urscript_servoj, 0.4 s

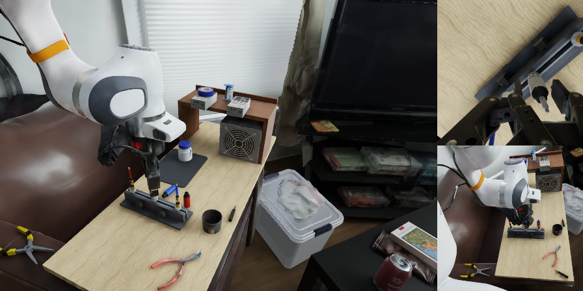R joints -4 18 -3 -144 6 160 35, 452 -71 309, -2 0 -100, 75 66 -1, 40. Camera 45 -392 744, 81 29 -52, 36 -93 4
servoj([-0.0759, 0.3174, -0.0591, -2.5102, 0.1006, 2.7933, 0.6150])
rq_move(140)

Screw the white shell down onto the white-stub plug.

servoj([-0.3080, 0.3251, 0.1397, -2.5254, -0.0800, 2.8384, -0.2658])
rq_move(139)
